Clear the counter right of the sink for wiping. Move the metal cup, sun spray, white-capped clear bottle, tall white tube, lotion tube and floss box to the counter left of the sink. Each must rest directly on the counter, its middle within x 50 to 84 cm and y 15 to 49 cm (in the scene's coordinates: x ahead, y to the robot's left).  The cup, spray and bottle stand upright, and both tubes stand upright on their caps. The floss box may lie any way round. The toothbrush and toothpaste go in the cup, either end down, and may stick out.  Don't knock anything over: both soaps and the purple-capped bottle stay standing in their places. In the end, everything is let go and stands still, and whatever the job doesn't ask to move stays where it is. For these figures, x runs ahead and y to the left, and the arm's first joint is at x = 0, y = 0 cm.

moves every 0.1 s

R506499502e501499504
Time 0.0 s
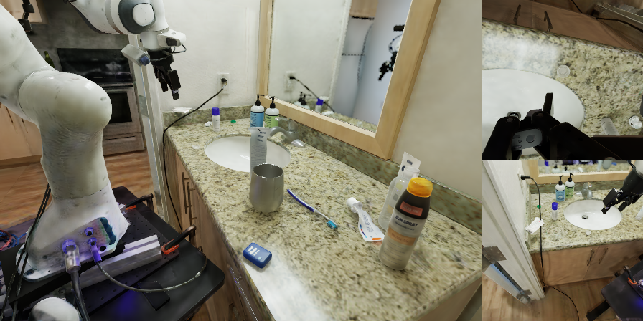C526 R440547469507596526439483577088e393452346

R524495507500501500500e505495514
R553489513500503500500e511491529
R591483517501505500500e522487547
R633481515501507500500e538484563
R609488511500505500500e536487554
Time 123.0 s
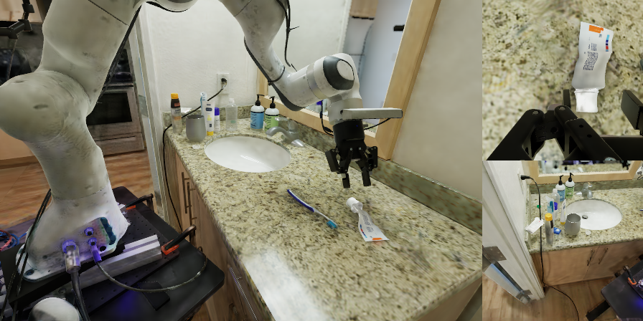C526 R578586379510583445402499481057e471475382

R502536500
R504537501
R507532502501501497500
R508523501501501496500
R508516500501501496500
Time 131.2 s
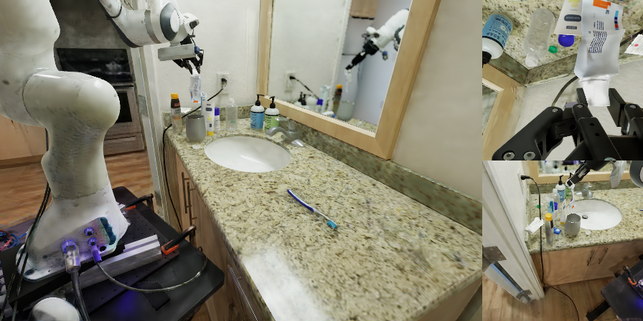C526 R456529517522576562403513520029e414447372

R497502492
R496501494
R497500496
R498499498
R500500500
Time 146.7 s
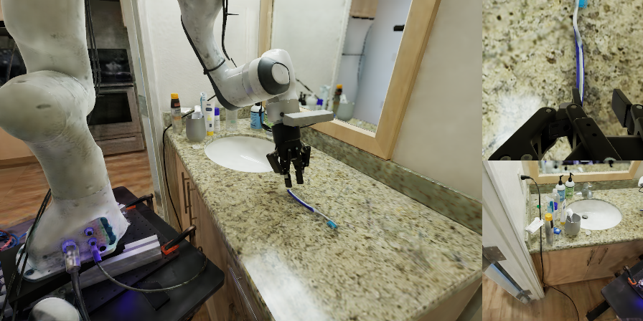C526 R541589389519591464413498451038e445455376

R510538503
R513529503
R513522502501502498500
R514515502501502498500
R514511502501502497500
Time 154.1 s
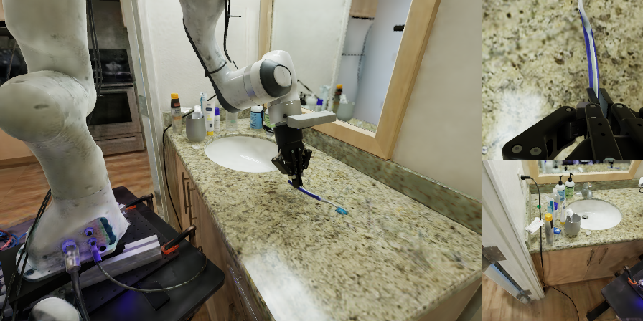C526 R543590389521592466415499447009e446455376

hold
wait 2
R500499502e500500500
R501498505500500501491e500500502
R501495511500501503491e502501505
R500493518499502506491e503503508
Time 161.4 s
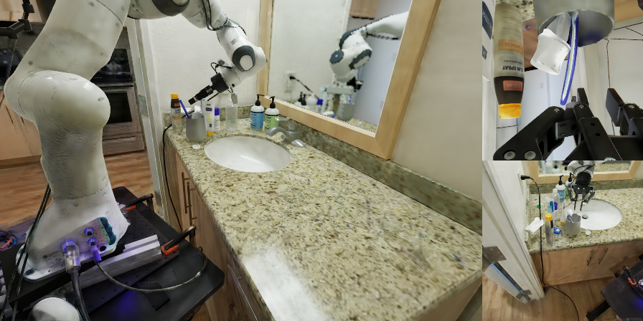C526 R450557504415553495501493400027e448475416

R547467504
R550464505498499503500
R537475505496499503500
R523487505496498503500
R511498505495498503540
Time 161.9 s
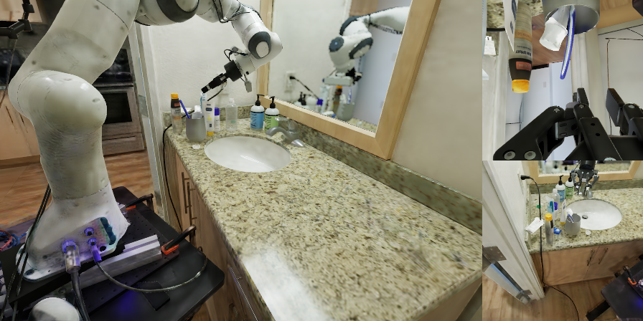C526 R464545504416553498500495400028e453479416

R504502504495498503540
R502502503496498503540
R502501502496498503540
R501500502496498503538
R502500503497499502528
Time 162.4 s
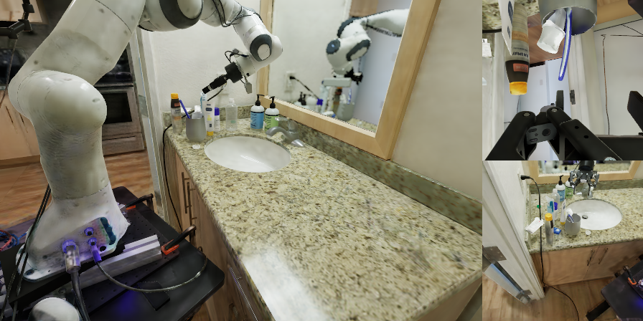C526 R464546504415552495501492400068e455482417

R503498504499499501519
R504495505501500500510
R503493504
R502493502
R501495500
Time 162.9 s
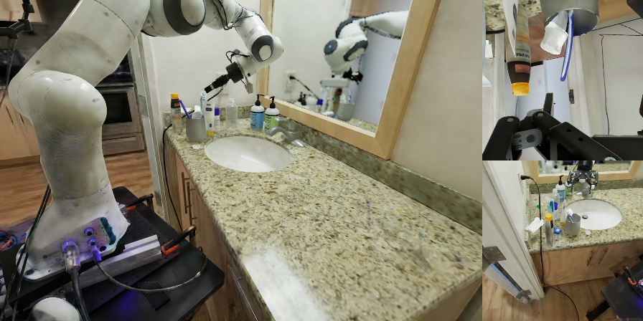C526 R465546505414551494502491400087e456485419

R500498499
hold
R498500499
R498500499
R498500499
R498500499
R498500499
R498500499
hold
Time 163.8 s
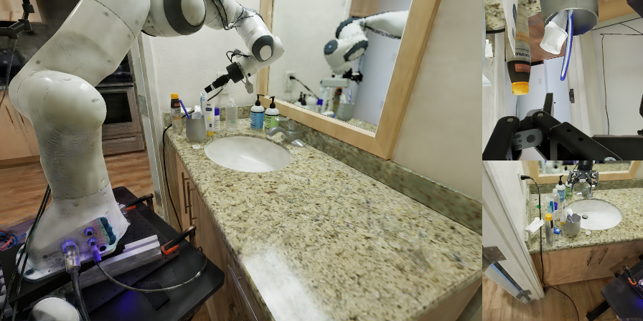C526 R465546505414551494502491400087e456485419

hold
R499498500
hold
hold
hold
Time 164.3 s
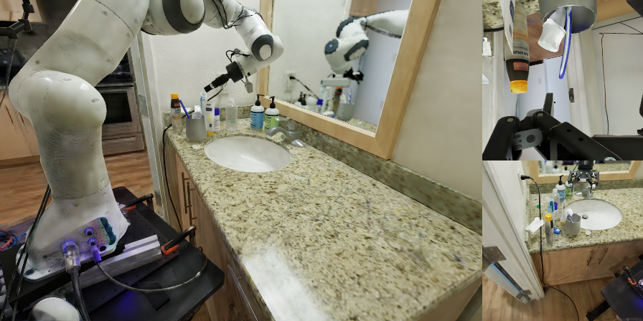C526 R465546505414551494502491400087e456484418

R501501502
R501502502
R501502502
R501502502
R501502502
R501502501
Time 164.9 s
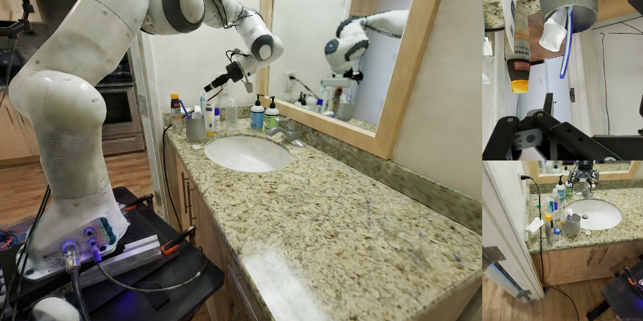C526 R465546505414551494501492400087e456484418

hold
hold
hold
hold
hold
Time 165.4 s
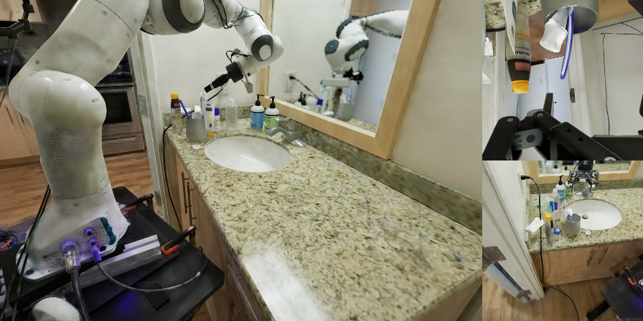C526 R465546505414551495502492400087e456484418

hold
hold
hold
hold
hold
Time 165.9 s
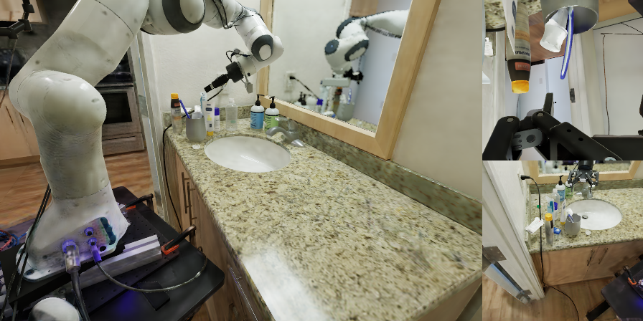C526 R465546505414551495502492400087e456484418

done
